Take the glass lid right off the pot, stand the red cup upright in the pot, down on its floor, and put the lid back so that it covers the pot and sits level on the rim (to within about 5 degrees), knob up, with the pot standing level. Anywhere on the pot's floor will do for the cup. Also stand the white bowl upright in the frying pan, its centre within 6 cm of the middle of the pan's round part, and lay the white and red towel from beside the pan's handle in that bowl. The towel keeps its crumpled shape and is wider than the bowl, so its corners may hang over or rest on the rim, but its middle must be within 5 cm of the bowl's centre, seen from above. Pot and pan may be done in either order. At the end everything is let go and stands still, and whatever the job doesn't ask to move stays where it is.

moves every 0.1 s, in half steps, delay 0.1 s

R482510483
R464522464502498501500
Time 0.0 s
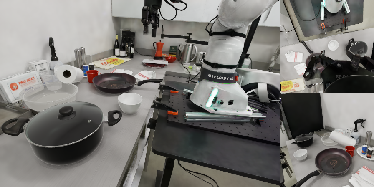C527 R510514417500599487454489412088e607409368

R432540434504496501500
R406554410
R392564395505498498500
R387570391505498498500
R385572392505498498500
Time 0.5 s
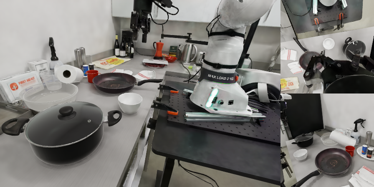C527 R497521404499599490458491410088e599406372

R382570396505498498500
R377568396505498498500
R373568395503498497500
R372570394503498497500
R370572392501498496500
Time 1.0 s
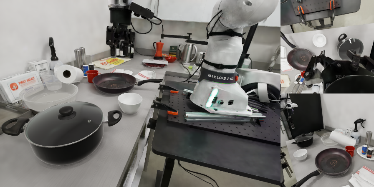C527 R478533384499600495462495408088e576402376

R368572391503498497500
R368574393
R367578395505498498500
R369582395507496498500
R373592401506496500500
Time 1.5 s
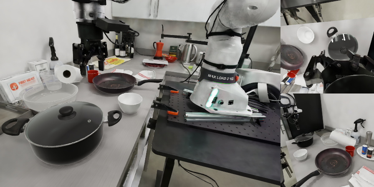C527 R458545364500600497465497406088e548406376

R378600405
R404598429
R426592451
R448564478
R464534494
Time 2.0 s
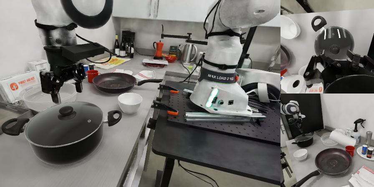C527 R443561349501600498467499406088e526416373

R473510504
R479498505
R484494505
R486494504
R490496503
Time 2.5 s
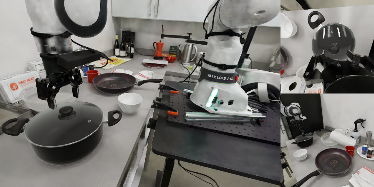C527 R440564348500600498466499406088e522420373

R496500501
R497500501
R500502500
hold
hold
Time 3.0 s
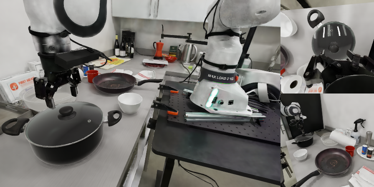C527 R439564348499600499466499406088e521420373

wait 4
R499514502
R499530502
R497542501
R494550500
R490540499
R489530496
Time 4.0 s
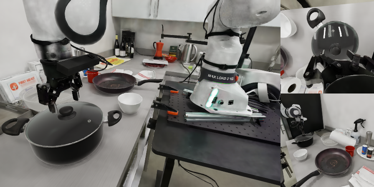C527 R439569349501600500466501406088e519422372

R491518497499500502493
R491510497499500504493
R492508497499500504494
R492506497
R494506498499500504460
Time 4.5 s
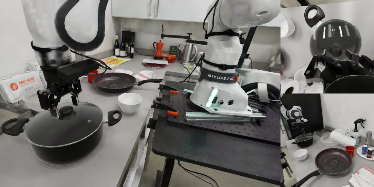C527 R439573349502600500466501406081e516425372

R494504498499500504460
R494502498499500504460
R494502498499500504460
R494502498499500504460
R497502497499500504460
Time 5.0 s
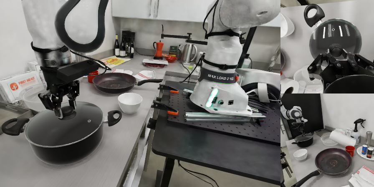C527 R438573349501600500466501406050e516425372

R498502499499500502460
R498502499499500502460
R498502499499500502460
hold
hold
hold
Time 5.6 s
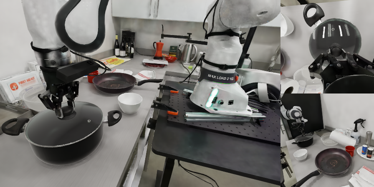C527 R438573349501600500466500406046e516425372

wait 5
R504492499
R508480501
R508458501
R508434501
R511414523
R518398544
R529406595501498498490
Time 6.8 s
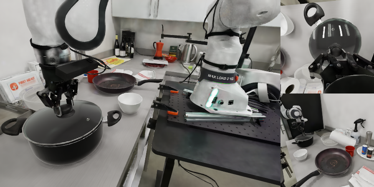C527 R437570350499600500466500406046e517424373

R540422636499494496490
R549444665500492494490
R553460677498492493490
R552470673498492493490
R549474663498490495490
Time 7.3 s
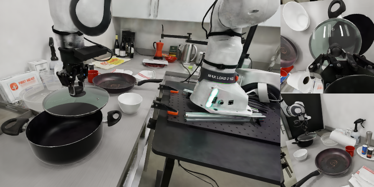C527 R440564376499600502467501406046e524418381

R543474657497490497490
R538474653494490498490
R536474654494490500490
R533476655494490500490
R529478656496492501490
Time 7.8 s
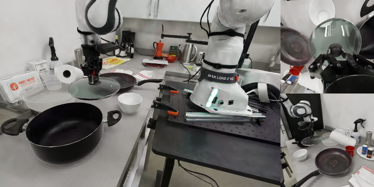C527 R447566409501600502470502405046e526418392

R524482656496492501490
R516484656496490501490
R513490657494490500490
R511492658494490500490
R512494661492490499490
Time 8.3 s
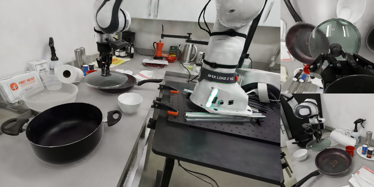C527 R453566441499600503473503404046e528420403

R513498659492490497490
R511502658492490497490
R507522651491492497490
R505540644490492499490
R496554602490492499490
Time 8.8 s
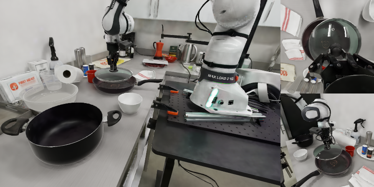C527 R458570473500600504476504403046e527428415

R490562564490494499490
R485538526490494499490
R478512507491496501490
R478486501493496502490
R480470502492496504490
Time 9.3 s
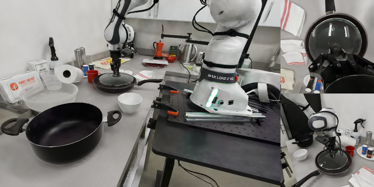C527 R460583483502600503477503403046e523439424

R482466498492496504490
R486468497492496504490
R492472493493498502490
R499476491494498500490
R503484491
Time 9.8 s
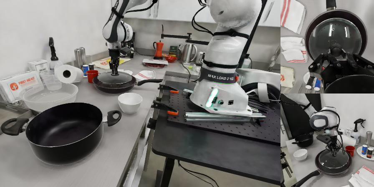C527 R457581484500600502478501402046e523440424

R506490494
R507498498
R507502498
R505504498
R503504497
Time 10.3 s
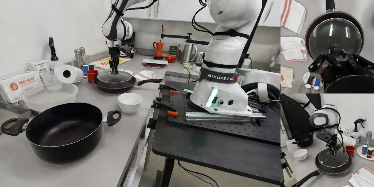C527 R457579484500600500479500402046e524438424

R501504496
hold
hold
hold
hold
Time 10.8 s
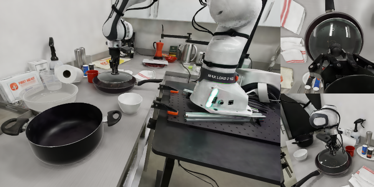C527 R458579483500600499479499402046e524439424

hold
R495522502
R492544504
R487570506
R482590509
R479586512
R475574517
R475558517
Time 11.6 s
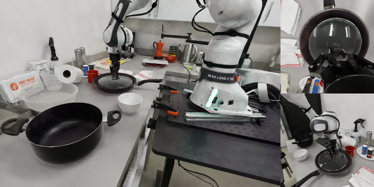C527 R459589482501600499479499402046e522444426

R477546517
R478532516
R480522514
R483516513504500501540
R483512511504500501540
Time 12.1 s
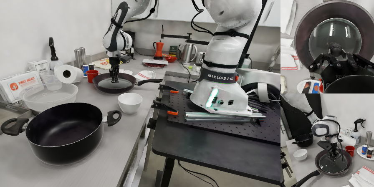C527 R457594483501600499479499402046e520449428

R486512510502500501540
R489516507503500499535
R486492504501502498526
R480464504499502497517
R440434509501500509487
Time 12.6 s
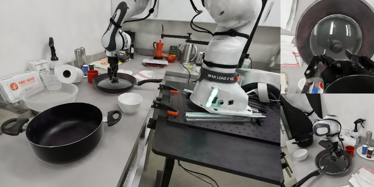C527 R454593485499600500480500402084e519449428

R406414514504500520479
R375412512504498531460
R358422514504496537468
R354448519505494542476
R356472524506494544485
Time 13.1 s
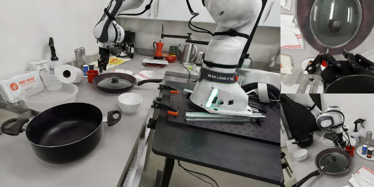C527 R432579487482598505481501402054e519449427

R388516525504496531495
R418550523502498520500
R451552519499498508500
R469538515500498506500
R482518511
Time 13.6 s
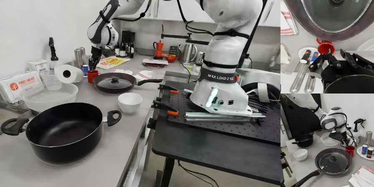C527 R415580490468595506482500402043e517458429

R487504506
R492498504
R496500501
hold
R501504498
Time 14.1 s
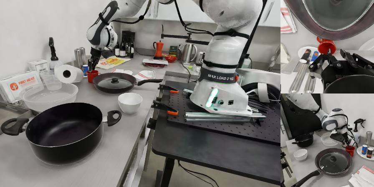C527 R413581491467594506482500402043e516461430

hold
hold
hold
hold
hold
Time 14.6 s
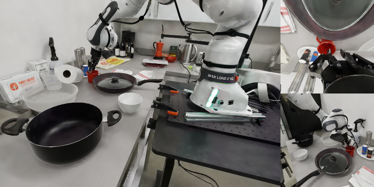C527 R413582491466594506483500401043e516461430

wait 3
R492520499
R483538500
R476552502
R471560505
R471556505501500498493
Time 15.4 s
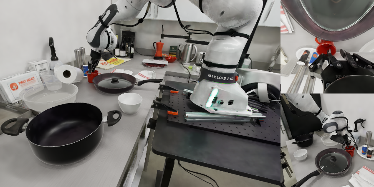C527 R412586491466594505483499402043e515465430

R473548505503500499493
R479532505503498499460
R485516506501498496464
R492506506501498496466
R494500504501498496476
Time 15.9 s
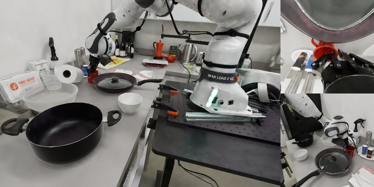C527 R409593491465593506482499402019e513474430

R497500501501498496485
R501502498500498494494
R497496503501498496493
R496490511501500496494
R490482524
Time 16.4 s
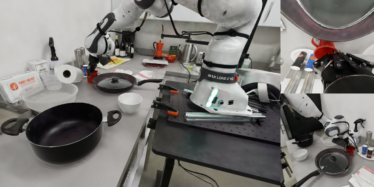C527 R408593491465594505483499401006e513475430

R486476535
R487432531
R492394523
R508372477
R527360433
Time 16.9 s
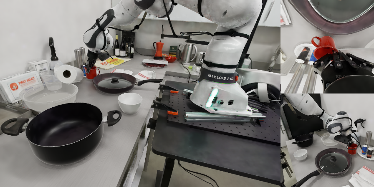C527 R404584496464593506483500401006e513473429

R553384379498502493494
R575410340498504493494
R591440318499506496494
R602460309499506496494
R608470309499508496494
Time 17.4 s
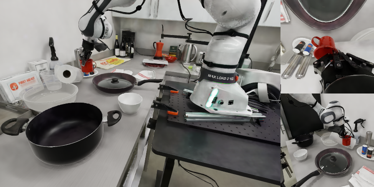C527 R405568476465594505486500401006e515450422

R609470313499508497494
R607466319501510498494
R603464324501510498494
R599462325503510499494
R594460327502508501494
